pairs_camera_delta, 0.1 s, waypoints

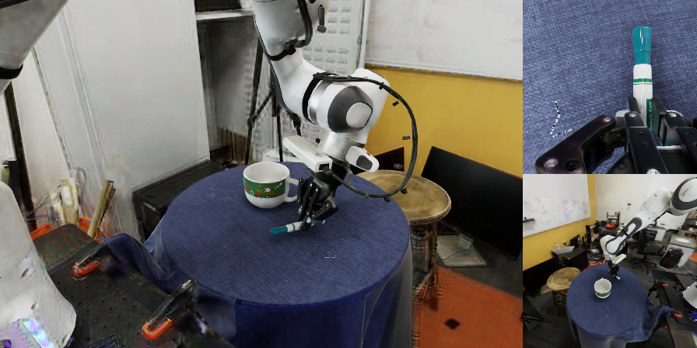R 94 111 799, -37 88 29, -38 -43 82, 17. Camera 501, -3 -89 -46

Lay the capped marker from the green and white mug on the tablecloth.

position x=+14 y=+16 z=+11 rotation rx=-0.2 ry=+0.6 rz=-2.6 grip=-17
